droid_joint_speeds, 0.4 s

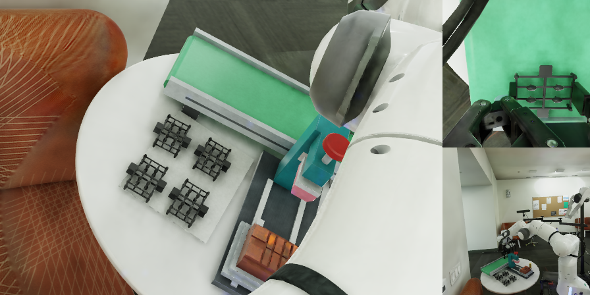R joints -38 67 -15 -55 15 120 -19, 539 -564 57, -1 0 -100, 56 83 0, 62. Camera 0 197 702, 52 -50 -69, -30 -86 40

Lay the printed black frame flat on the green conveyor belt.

[0.00, 0.01, 0.00, 0.04, -0.01, -0.04, 0.01, 0.11]
